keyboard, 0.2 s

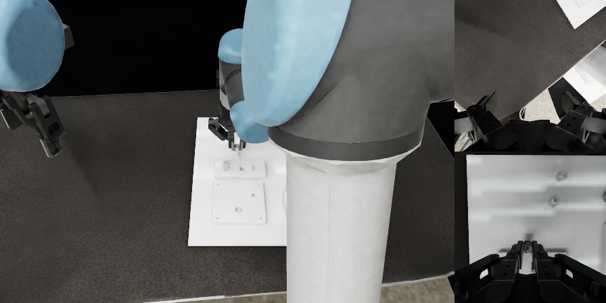R 22 658 665, 0 98 18, 100 0 0, 12. L -279 406 424, -2 100 1, 80 2 -60, 85. Camera 717, 0 72 70, 100 0 0

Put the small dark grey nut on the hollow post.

R> f2 w1 x12
